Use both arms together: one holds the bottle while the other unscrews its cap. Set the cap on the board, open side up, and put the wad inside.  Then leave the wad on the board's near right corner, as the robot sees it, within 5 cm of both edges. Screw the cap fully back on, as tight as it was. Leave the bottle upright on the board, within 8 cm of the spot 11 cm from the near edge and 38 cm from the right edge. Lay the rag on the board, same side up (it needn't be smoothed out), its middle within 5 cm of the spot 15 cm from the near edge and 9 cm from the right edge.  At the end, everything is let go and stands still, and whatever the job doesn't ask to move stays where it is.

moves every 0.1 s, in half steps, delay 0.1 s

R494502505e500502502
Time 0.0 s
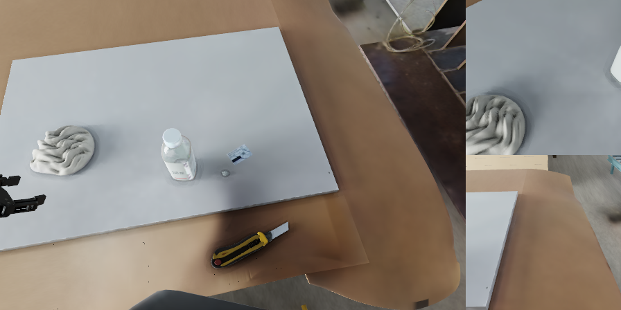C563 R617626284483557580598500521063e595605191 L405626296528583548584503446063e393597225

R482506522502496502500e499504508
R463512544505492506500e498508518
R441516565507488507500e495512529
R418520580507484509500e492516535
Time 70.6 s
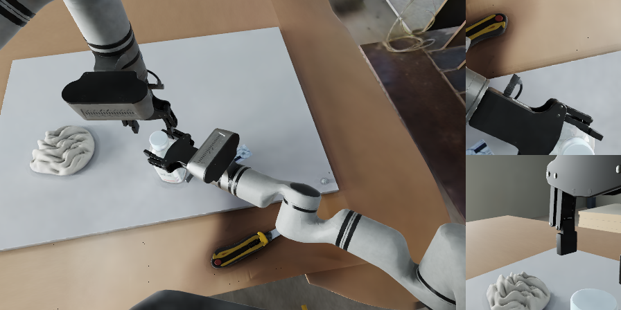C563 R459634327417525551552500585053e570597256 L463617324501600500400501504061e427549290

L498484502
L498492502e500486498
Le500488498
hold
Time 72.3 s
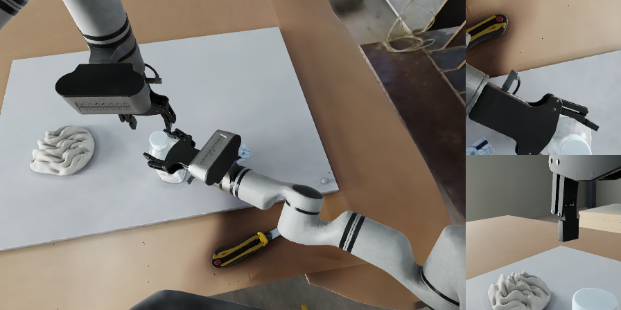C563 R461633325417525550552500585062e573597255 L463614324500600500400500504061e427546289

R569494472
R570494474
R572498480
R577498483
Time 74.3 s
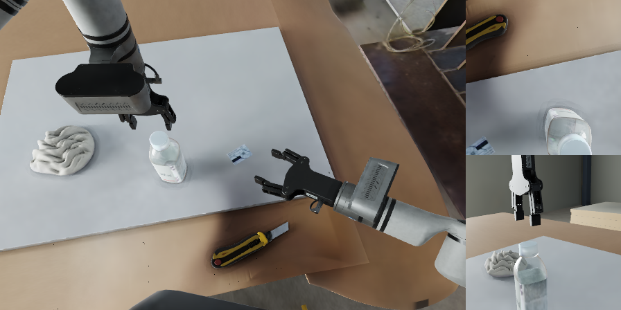C563 R518627309418526551553500585062e613573233 L463614324501600500400501504061e427546289

R577498487
R547498491
R547498489
R560496483
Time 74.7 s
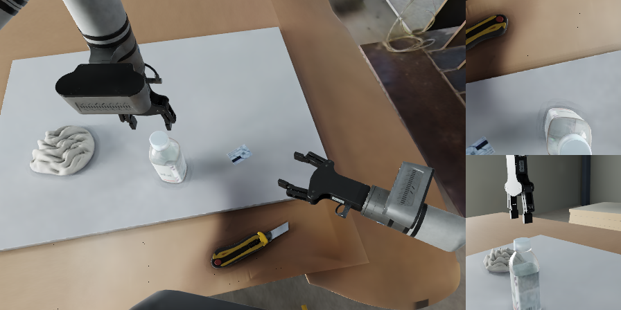C563 R530626307418526551553500585062e616568229 L463614324501600500400501504061e427546289

R577498485
R545498489
R545496489
R558492483
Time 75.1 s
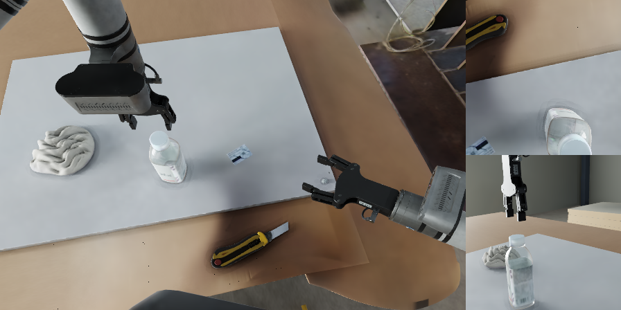C563 R540625305418526551553500585062e618565226 L463614324501600500400501504061e427546289

R575494485500504500500
R545496487
R537472490500514500500
R543442489500528500500
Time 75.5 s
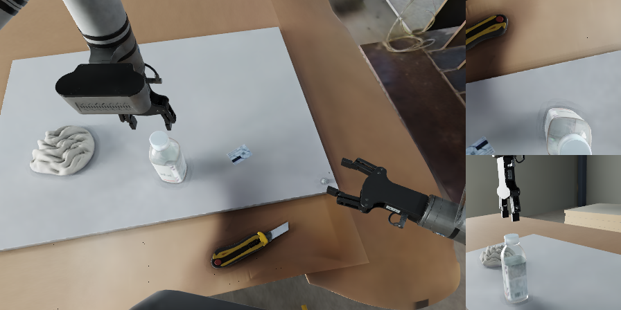C563 R551623302419525553555500583062e619561222 L463614324501600500400501504061e427546289

R540440495498532498500
R526456497498530498500
R512476499498516498500
R510498497496506500500
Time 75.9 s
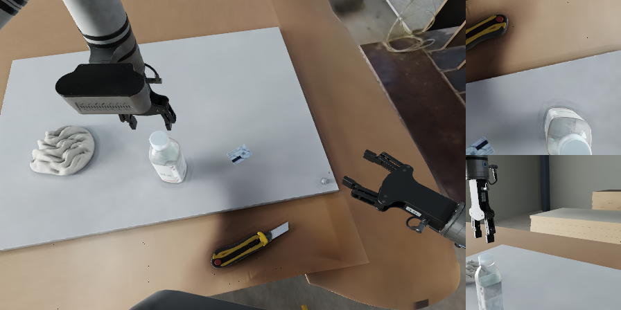C563 R555612302430525567569499572062e621551211 L463614324501600500400501504061e427546289

R506504501
hold
hold
hold
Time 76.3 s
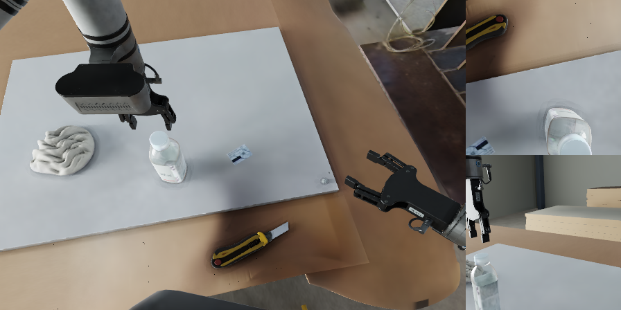C563 R556612302431526568570500571062e621550210 L463614324501600500400501504061e426546289

hold
L493506507502496500500e496502498
L471520525506486499500e475506495
L435540546510474499500e450510486
L396556560516466498500e427514474
L362568562518460500500e411514462
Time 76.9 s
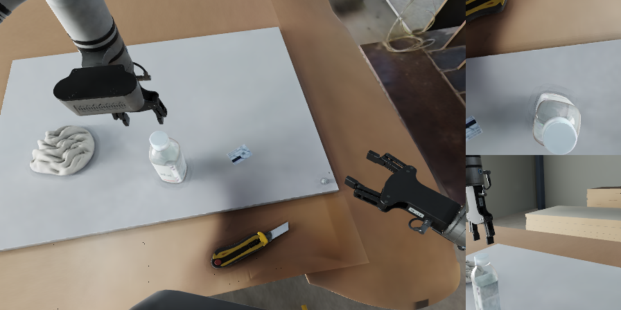C563 R556612302431526568570500571062e621550210 L455619331502600506400502492061e420547287

L331574553519456504500e406510450
L313572535519456506500e409506442
L308564514519458508500e416500435
L316556495517464510500e428494434
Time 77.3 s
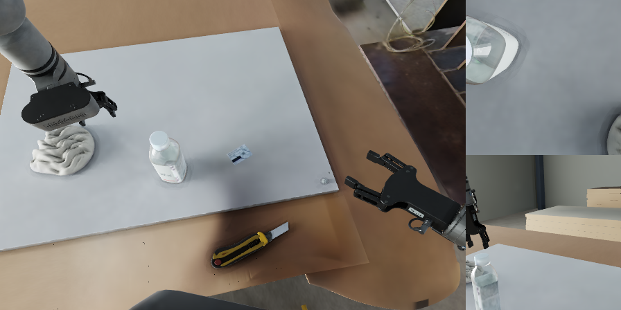C563 R556612302431526568570500571062e621550210 L421633341495598520407503463061e403549278

L339544480513470511500e445492442
L374530474509478509500e463492454
L423516481505488506500e479494472
L469508489e493498489
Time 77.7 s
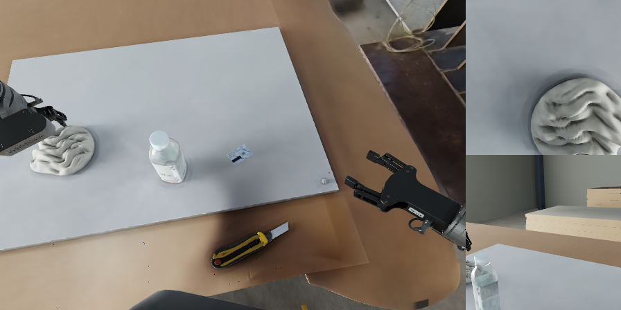C563 R556612302431526568570500571062e621550210 L392641338485595527415501447061e392547267

L496502498
hold
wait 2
L500514500
L498524502
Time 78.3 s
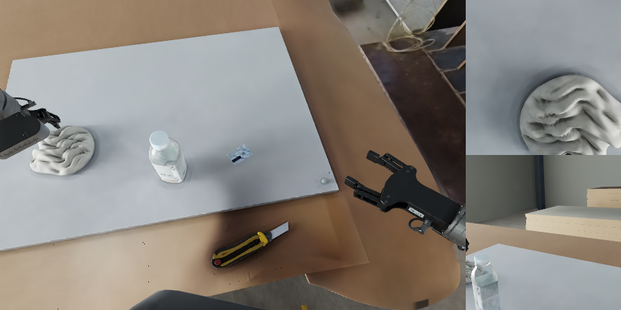C563 R556612302431526568570500571062e621550210 L390641338484595527416501446061e392547266

L498532504
L496530504
L498530502
L498532502
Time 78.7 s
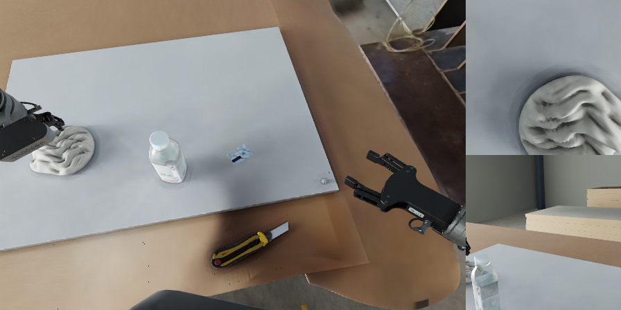C563 R556612302431526568570500571062e621550210 L390647339484595527416501446061e392551267

L498532504
L498532504
L498532504
L498524500
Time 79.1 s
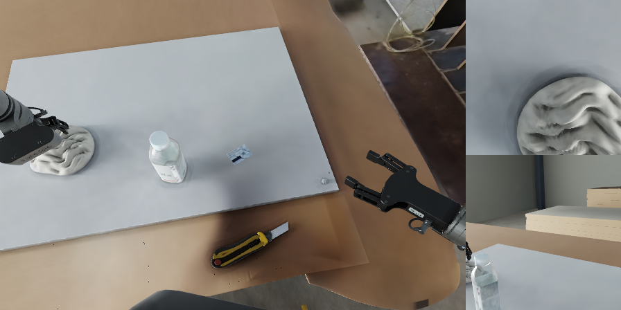C563 R556612302431526568570500571062e621550210 L389652340484595527416501446061e393555269

L498522500
L498526502
L498528502
L500526502
